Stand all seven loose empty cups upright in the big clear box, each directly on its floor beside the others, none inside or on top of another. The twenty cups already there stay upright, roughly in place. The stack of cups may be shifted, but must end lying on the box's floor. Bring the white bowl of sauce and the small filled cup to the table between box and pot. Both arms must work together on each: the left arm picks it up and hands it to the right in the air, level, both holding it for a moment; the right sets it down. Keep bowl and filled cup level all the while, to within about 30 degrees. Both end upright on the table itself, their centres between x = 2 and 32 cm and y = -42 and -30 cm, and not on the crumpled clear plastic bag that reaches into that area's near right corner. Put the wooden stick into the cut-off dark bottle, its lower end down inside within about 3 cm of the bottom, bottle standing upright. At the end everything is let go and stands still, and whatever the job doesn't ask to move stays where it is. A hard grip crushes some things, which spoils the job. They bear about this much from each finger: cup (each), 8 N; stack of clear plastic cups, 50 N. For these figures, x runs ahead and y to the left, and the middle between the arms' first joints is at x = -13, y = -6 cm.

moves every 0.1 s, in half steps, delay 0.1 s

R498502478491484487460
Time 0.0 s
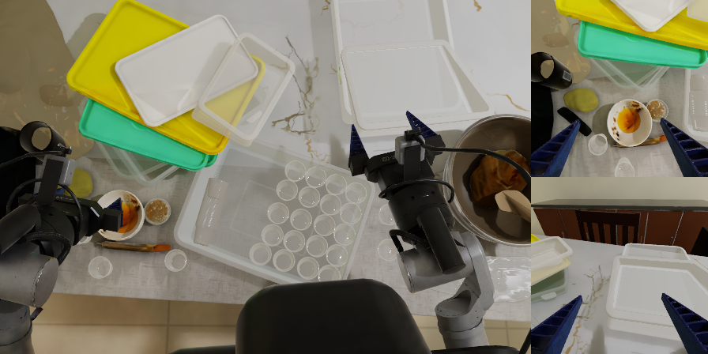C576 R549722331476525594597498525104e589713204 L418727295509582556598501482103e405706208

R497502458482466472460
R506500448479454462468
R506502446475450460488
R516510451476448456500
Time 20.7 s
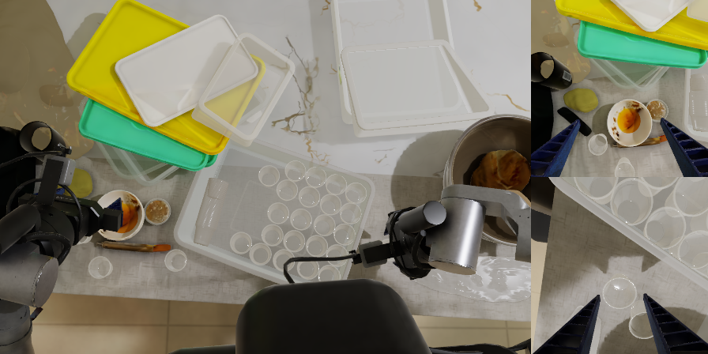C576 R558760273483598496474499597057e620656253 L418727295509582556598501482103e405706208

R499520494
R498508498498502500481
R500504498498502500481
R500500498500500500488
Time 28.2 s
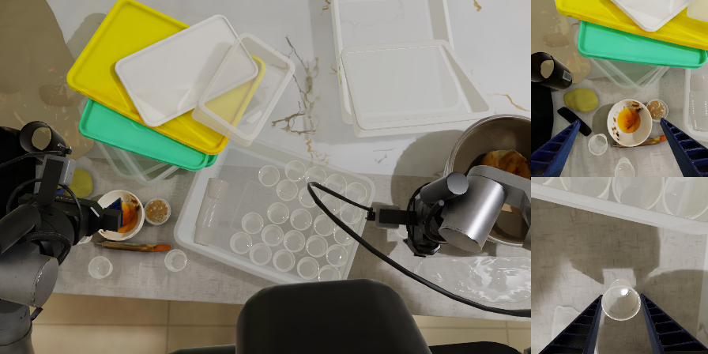C576 R568762284483598502509500600041e622660247 L418727295509582556598501482103e405706208

hold
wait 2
R492482499
R486464501500496500500
R469432509502492500500
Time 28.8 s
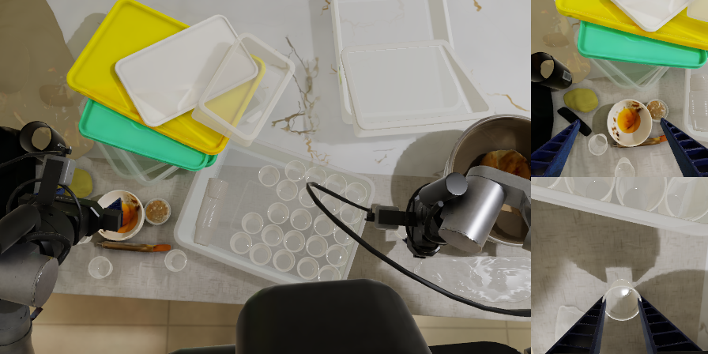C576 R567759284483598501508501600041e622660249 L418727295509582556598501482103e405706208

R459412513502490500500
R428418522502486500500
R406434526502486500500
R383464526502484502500
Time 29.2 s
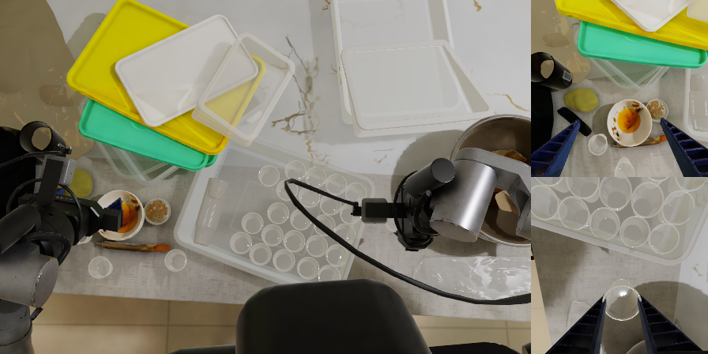C576 R554744286483599499500501600041e616660257 L418727295509582556598501482103e405706208

R383488528502486500500
R381500526502488500500
R381500526502488500500e398552568
R382502524500488500500e391544559
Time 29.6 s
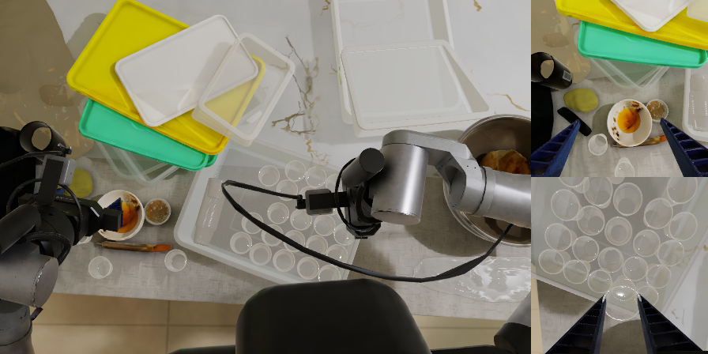C576 R526744292483598498490500599041e596670273 L418727295509582556598501482103e405706208

R381500526500488500500
R385502529502488500500
R385502527500488500500
R404510522500492498500
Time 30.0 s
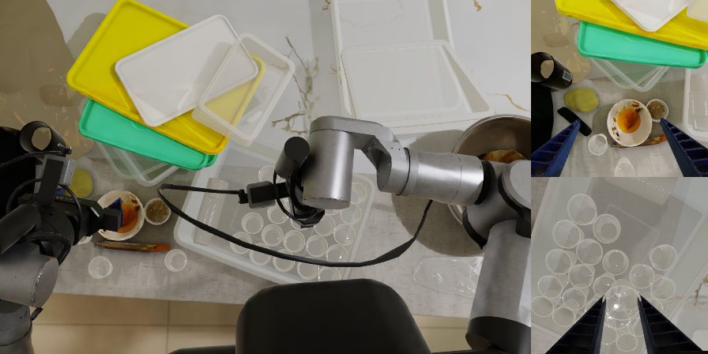C576 R502744296483598496481500598041e575675281 L418727295509582556598501482103e405706208

R420516519500494498500
R455522512
R481522506
R498514504
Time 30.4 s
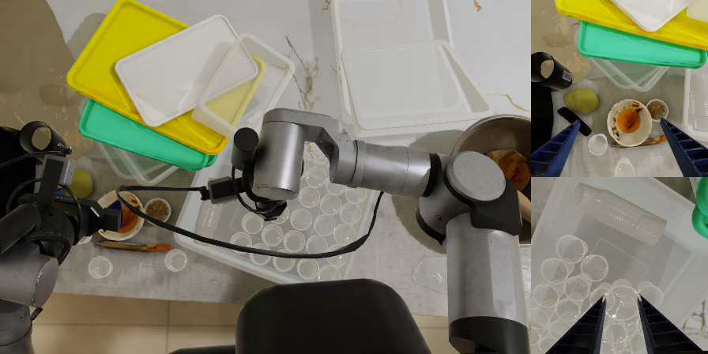C576 R494748298484599496479500598041e564676283 L418727295509582556598501482103e405706208

R498506500
hold
hold
hold
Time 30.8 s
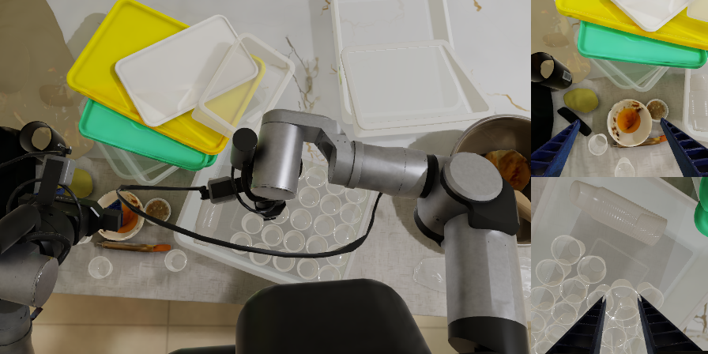C576 R494749298484599496479501598041e564677283 L418727295509582556598501482103e405706208

R498518500
R498536500
R502550498
R502556500
R502544498
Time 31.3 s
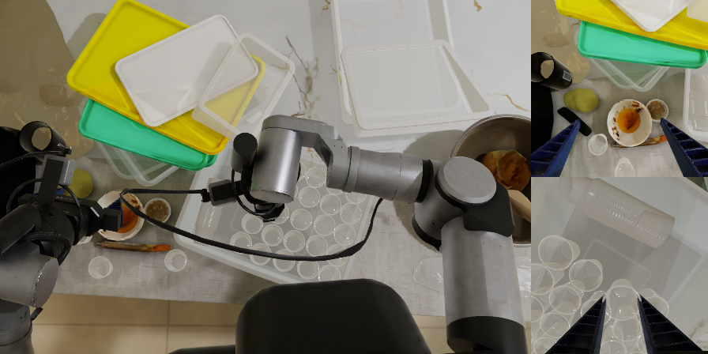C576 R493758299483599496479500598041e563680282 L418727295509582556598501482103e405706208

R502528498
R500512500500498500509
R500504500500498500509
R500500500500500500506
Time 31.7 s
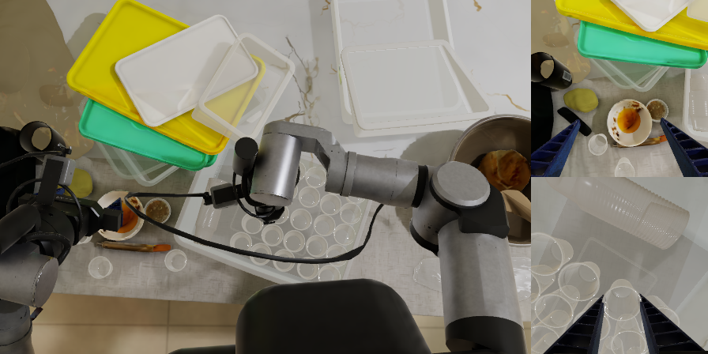C576 R494761299484599496478500598049e563682281 L418727295509582556598501482103e405706208

hold
hold
hold
R500478500 L498512480494508503460
R500458500 L493522459485518507460
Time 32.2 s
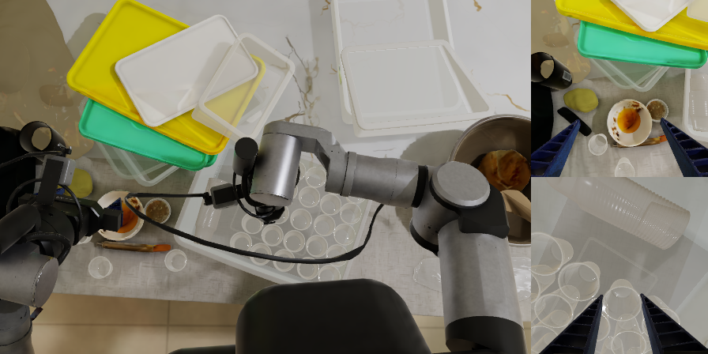C576 R494759298484599496478501598049e563680282 L418728292511584553597502477080e402703205

R504422504 L486540429475530510468e454450454
R512402503500502502500 L479552410469538513488e444432443
R554414506500508504483 L475568392462544517500
R594438506498514506483 L479570388460546517500
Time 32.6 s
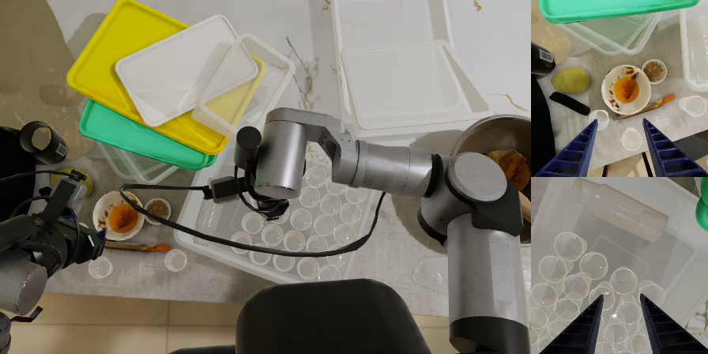C576 R501743299482598495483501598038e573674282 L415739274514595529586504449059e395694197

R618458504496516504490 L486574408467536513500e473448468
R616464502494516505500 L491576435477526510500e476452476
R618466502494518505500 L495562461486514505500
R618466502496518504500 L499542484494504501500
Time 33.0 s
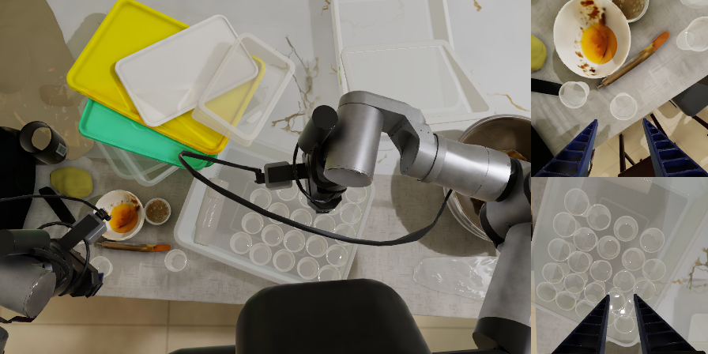C576 R523736299479597493494505600033e592669276 L413751263511598514576500436059e392688193

R618468502496516504500 L500520498
R616468504496516506500 L502508498e488478501
R602472504496516504500 Le484472503
R586476503496514504500 L498502496
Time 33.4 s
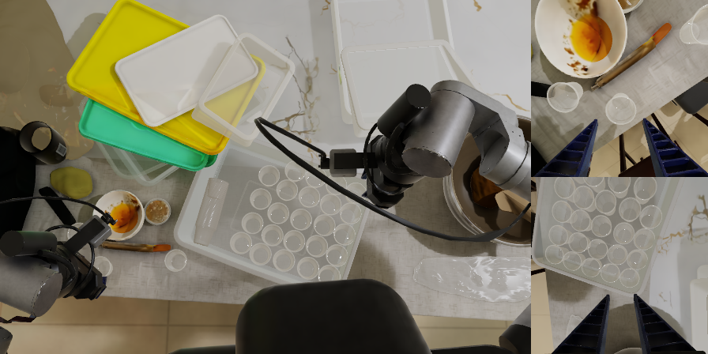C576 R546730299475597493505509600033e609662265 L413753263511598514576501435059e391686193

R560484503498510504500 L500502496
R542488503498508500500
R518494499
R506498500
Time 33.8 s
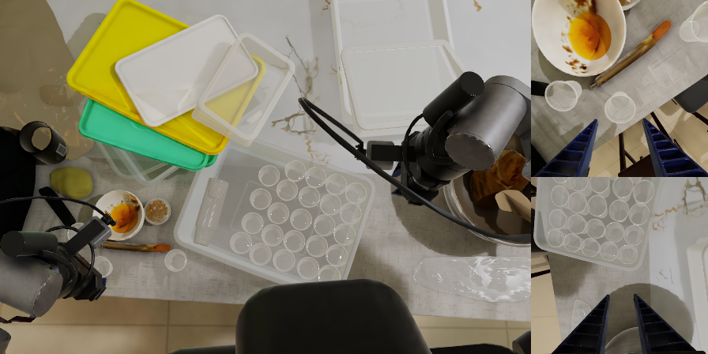C576 R555728300474596492510511599033e615658260 L413753263511598514576500435059e391685193

hold
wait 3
L502512502
L506526504
L507536507
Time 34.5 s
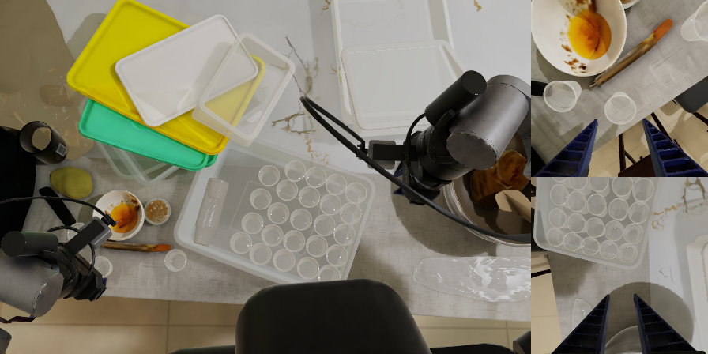C576 R555728300474596492510511599033e615658259 L414757263511599513577500436059e391686193

L507540507
L506530504
L504518504
L502508504500502500479
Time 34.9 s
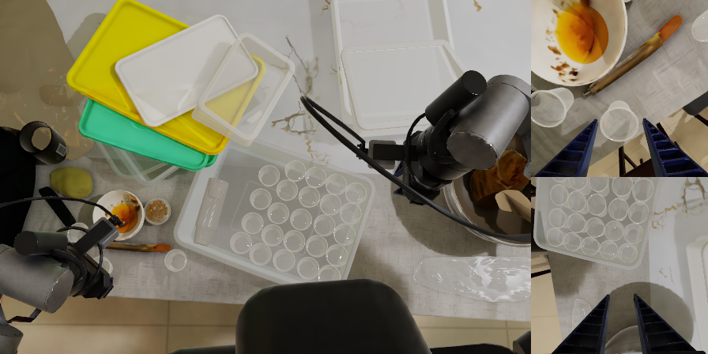C576 R555728300474596492510511599033e615658259 L414762263511599513577500436059e392688194

L502502502500500500479
L502500502500500500489
hold
hold
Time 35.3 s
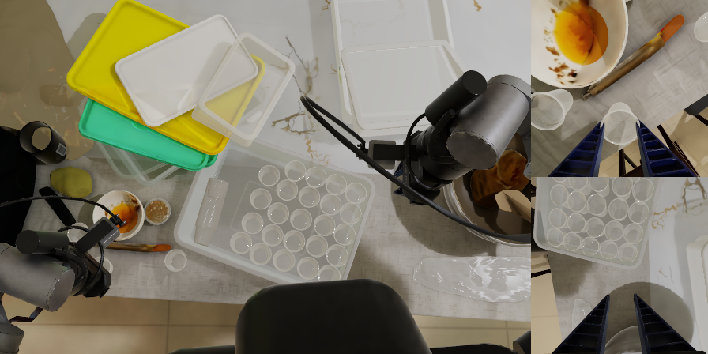C576 R555728300474596492510511599033e615658259 L415762264511599513576500435040e392689196

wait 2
L511482507500504500500
L521466514500510500500
L540438527502518500500
L553420535502520500500
L574420548502526500500
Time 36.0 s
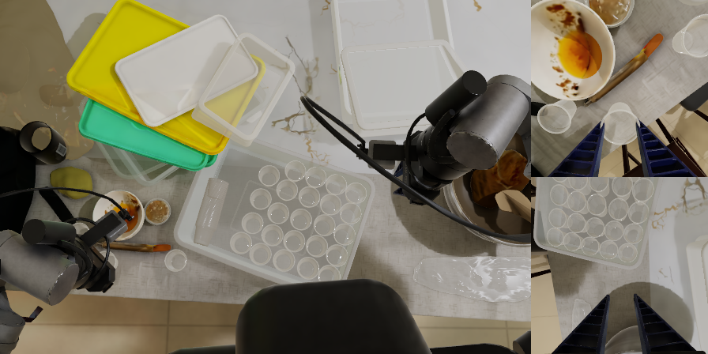C576 R555728300474596492510511599033e615658259 L422751268512599511570499428040e391687205

L588432555502530500500e484466619
L601460563502530500500e501474631
L603486565502528502500
L609500565500526500500
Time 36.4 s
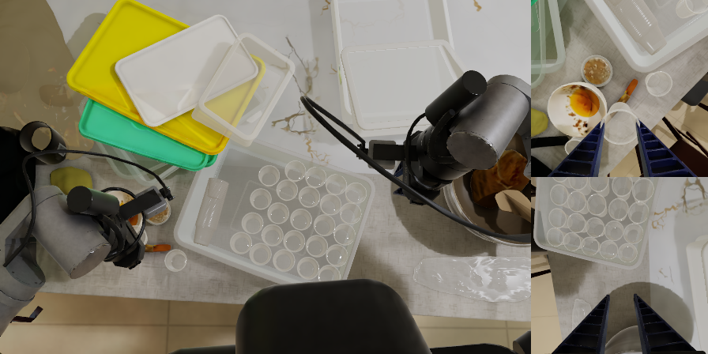C576 R555728300474596492510511599033e615658259 L441743280514599509554500416040e392685228

L609502567500526500500e561506617
L607502567500526500500e565492612
L607502565502526500500
L607504565502524500500
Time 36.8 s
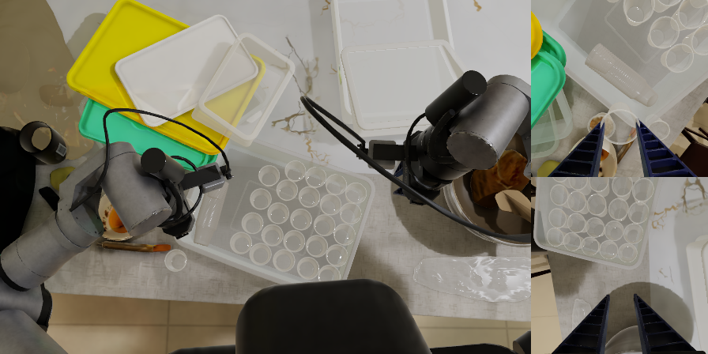C576 R555728300474596492510511599033e615658259 L467744295517598506535500406040e408686252

L605504563500524500500e587478585
L590510556500520500500e574470570
L574516548500518502500
L542524528498510502500
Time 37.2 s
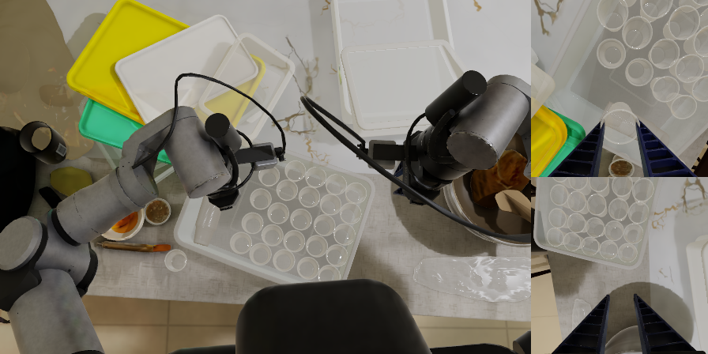C576 R555728300474596492510511599033e615658259 L484746305517598504521500402040e421685264

L519526516
L502518504
L502506498e496490504
Le494490503
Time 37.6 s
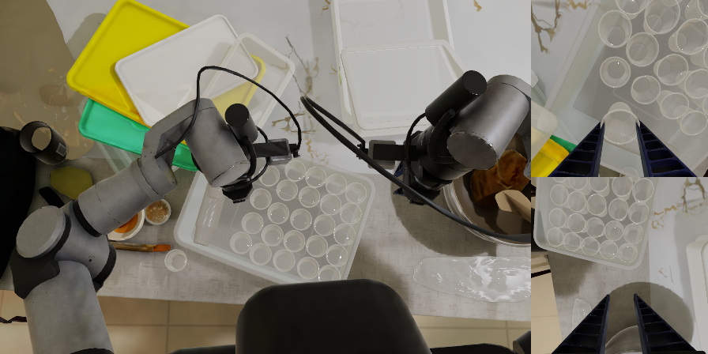C576 R555728300474596492510511599033e615658259 L486749306517598503521500402040e425685266

hold
hold
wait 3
L500518500
L498536498
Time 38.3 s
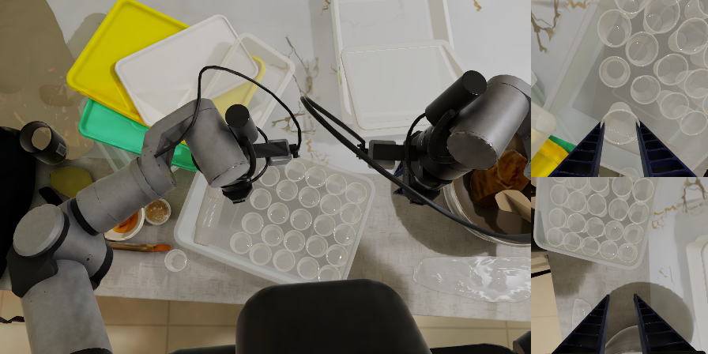C576 R555728300474596492510511599033e615658259 L486750307517598504521500402040e425685266

L497554494
L498560496
L500548496
L500532496
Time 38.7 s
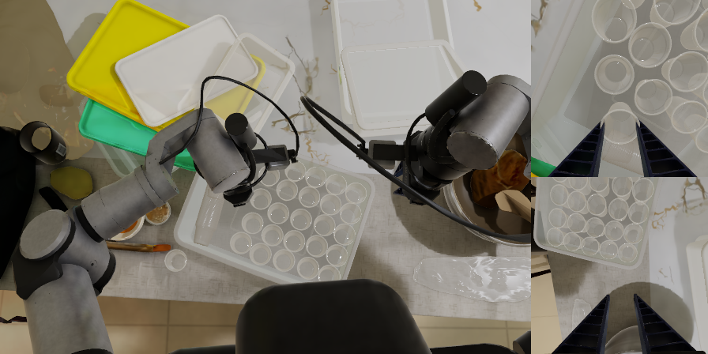C576 R555728300474596492510511599033e615658259 L485760306517598504521500402040e426688264

L500514498500502500510
L498506498500502500510
L500502498500500500507
hold
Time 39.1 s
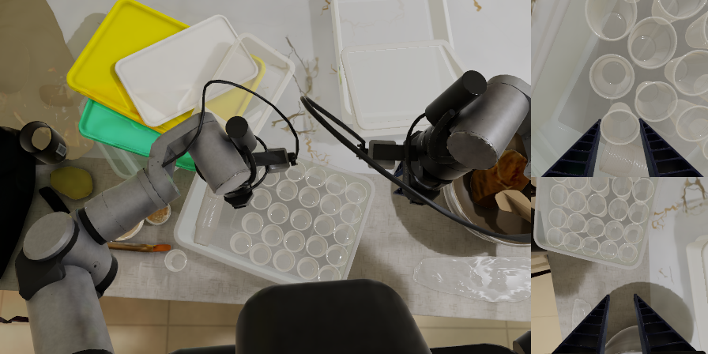C576 R555728300474596492510511599033e615658259 L486762306517598504521500402049e426689264

hold
hold
L498478500
L498456500
L494420501502500500508
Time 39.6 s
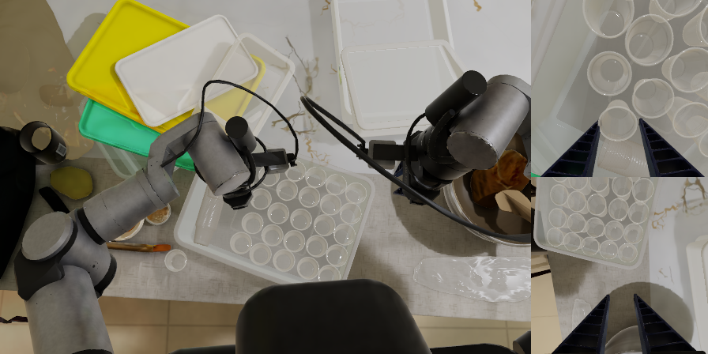C576 R555728300474596492510511599033e615658259 L485756305516599503521499402051e423686264

L486400497502500500508
L443426481502500498505
L403464464
L380492452498498502500
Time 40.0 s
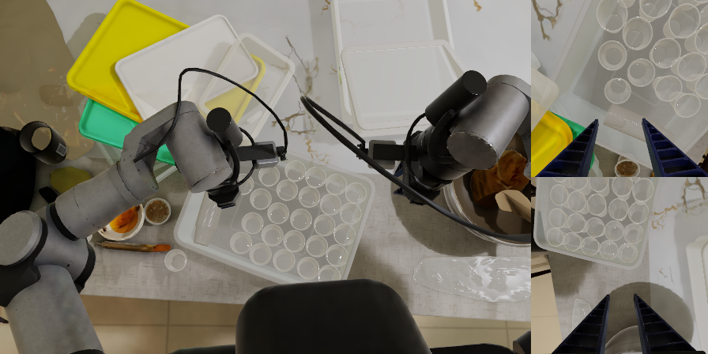C576 R555728300474596492510511599033e615658259 L473744301517599504521500402057e414680260

L388494451e400464427
L386498450500498498500e404458418
L382498452
L384498450500496500500
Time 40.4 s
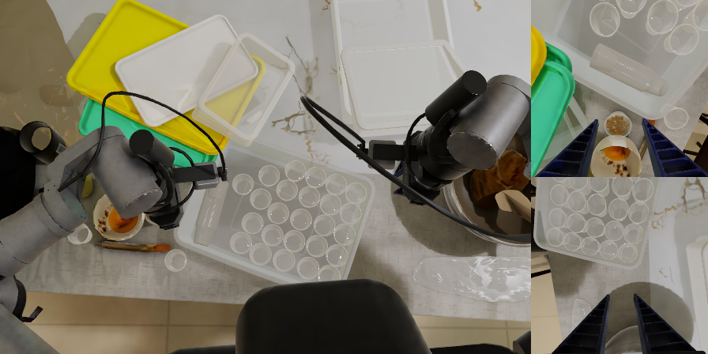C576 R555728300474596492510511599033e615658259 L449743292517598504522500402057e395672244

L384496452
L384498450
L382498452500496500500
L381508458
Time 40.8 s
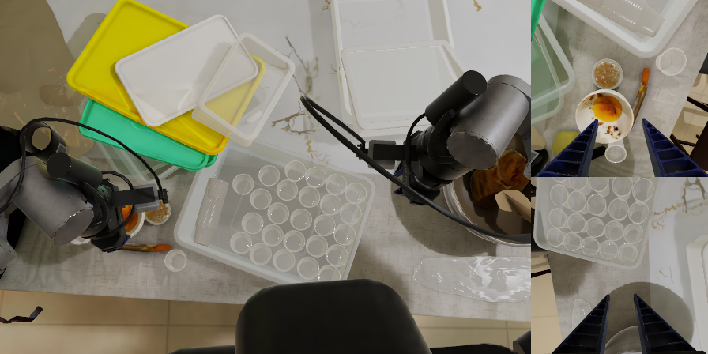C576 R555728300474596492510511599033e615658259 L422743281517598505523501403057e383659225

L379518464e489442439
L397538483498494502500e495492465
L419552503498494502500
L453544512
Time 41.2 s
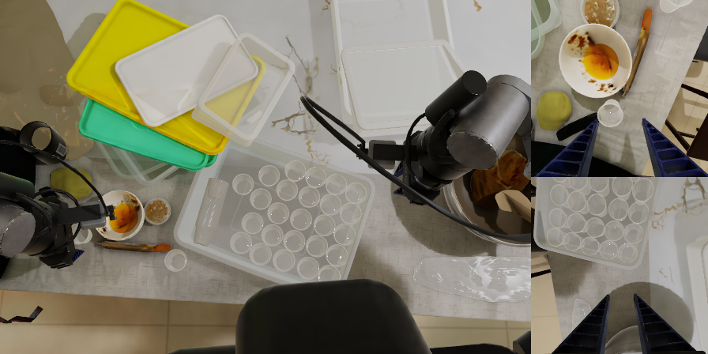C576 R555728300474596492510511599033e615658259 L403751278516599504524500403057e381654217

L473530512
L491512509
L498504504
hold
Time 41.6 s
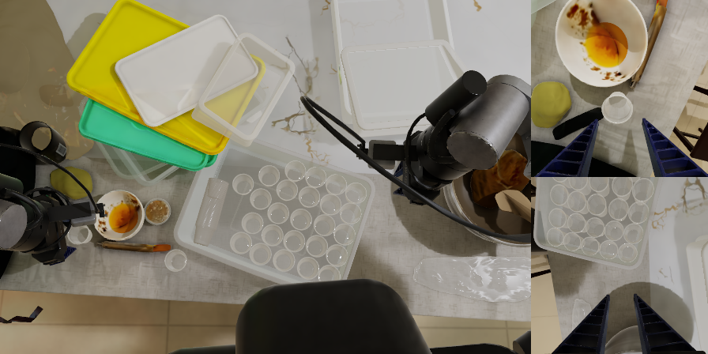C576 R555728300474596492510511599033e615658259 L401753279516599504525500403057e382659218

hold
L501512506
L503526508
L508536505
L508538503
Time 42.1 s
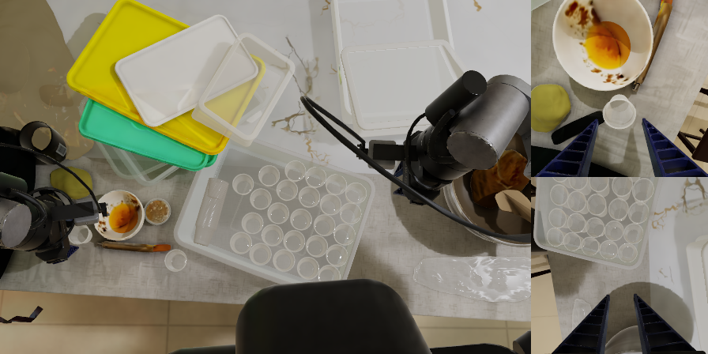C576 R555728300474596492510511599033e615658259 L402759280516599504525500403057e382662219

L506528502
L504518502
L502508504502498500481
L500502502500498500481
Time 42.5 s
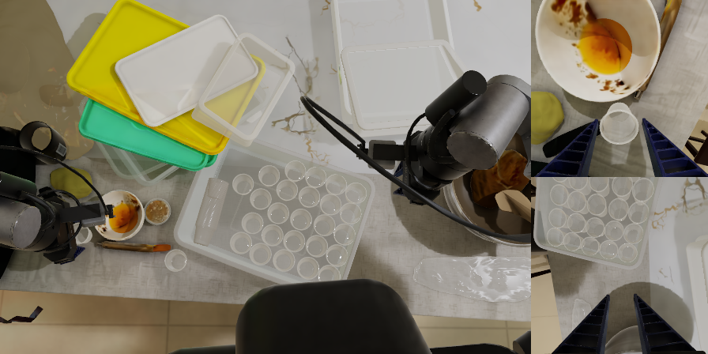C576 R555728300474596492510511599033e615658259 L403762281516599505525500403050e383665219

L498500500500500500489
hold
hold
hold
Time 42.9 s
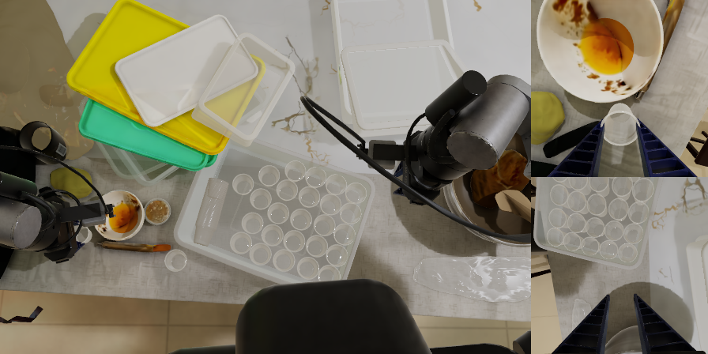C576 R555728300474596492510511599033e615658259 L403762280516599504526500403040e382663219

hold
L502478500
L500454500
L500418502
L502396500
L546416506502508500500
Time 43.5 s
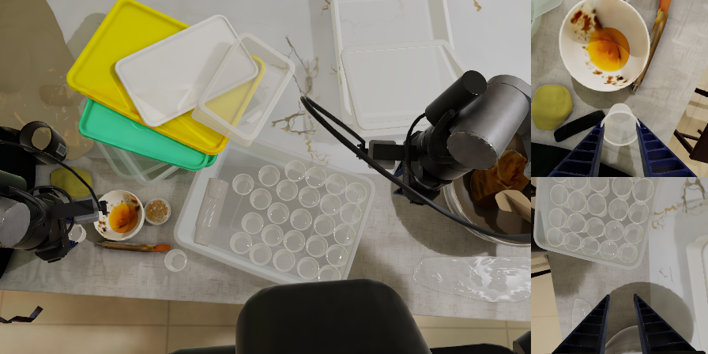C576 R555728300474596492510511599033e615658259 L404745281516599504526500403040e382658220

L588448507500514500500
L622478508500520498500
L630498509502522500500
L636506507502522500500
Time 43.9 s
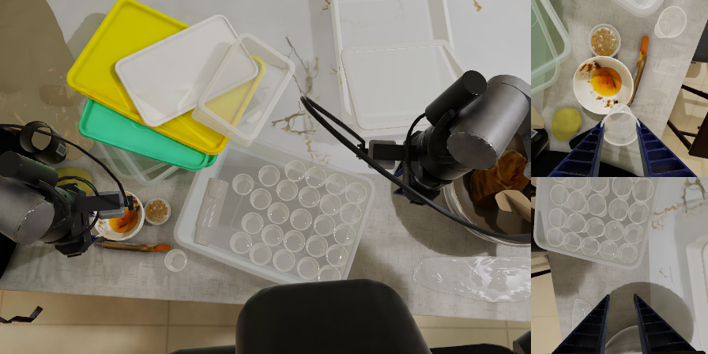C576 R555728300474596492510511599033e615658259 L423742281517599502516500401040e384661225

L636504509502522498500e538586573
L634504509500522498500e552582581
L634504507500520498500
L632504509502520500500
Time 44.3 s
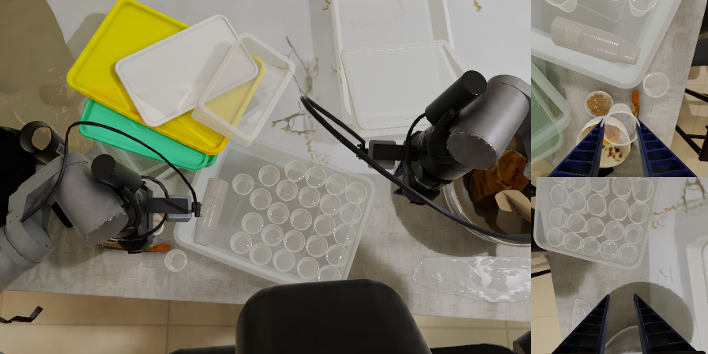C576 R555728300474596492510511599033e615658259 L451743283517598500502499400040e393676240

L630504507502520500500
L614512507500518500500
L596518508500516500500e567510562
L556524505500508502500e537496537
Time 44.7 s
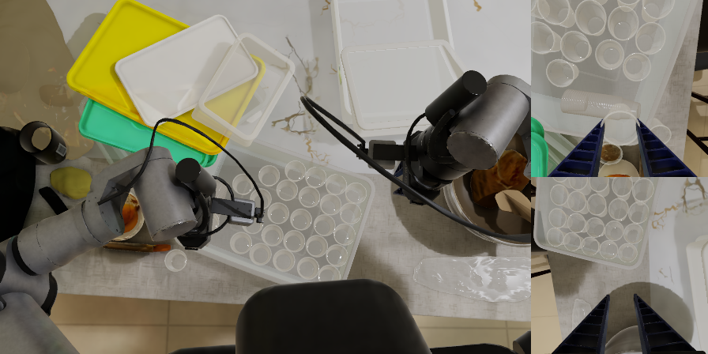C576 R555728300474596492510511599033e615658259 L476746284518598498489500401040e407683255

L524526504
L504518502
L502504500
hold
